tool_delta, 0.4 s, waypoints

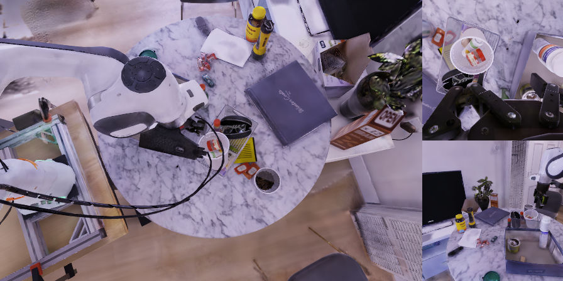R -73 668 184, 11 99 -1, -96 11 25, 76. Camera 942, 0 98 22, 100 0 0

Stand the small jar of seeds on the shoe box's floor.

R487428570505509454488
